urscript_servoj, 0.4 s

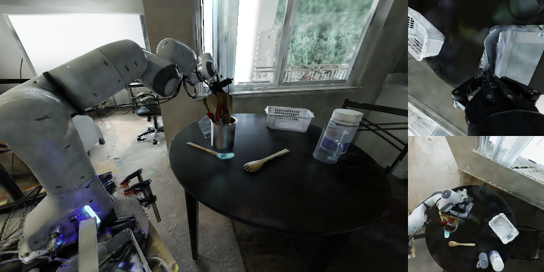R joints 3 65 31 -43 -49 114 -34, 839 176 154, 29 -21 -93, -86 37 -35, 10. Camera 71 -497 447, 58 67 -46, 74 -67 -3
servoj([0.0503, 1.1402, 0.5473, -0.7551, -0.8513, 1.9870, -0.5954])
rq_move(226)

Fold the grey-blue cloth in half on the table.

servoj([0.0345, 1.0839, 0.5574, -0.8172, -0.8467, 1.9804, -0.5804])
rq_move(108)
